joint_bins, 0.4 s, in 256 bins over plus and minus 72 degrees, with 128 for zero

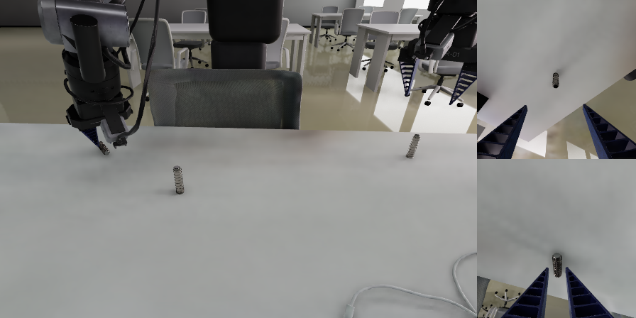R joints -50 -38 42 -63 -49 101 -104, 336 -335 39, -28 -22 -94, 64 -77 -1, 26. L joints -54 78 -54 -95 81 83 106, 350 379 159, -6 6 -100, -74 -67 0, 80. Camera 902 -6 330, -86 -1 -51, -2 100 0

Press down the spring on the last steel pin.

127 130 135 135 126 120 127 65 128 128 128 128 128 128 128 198
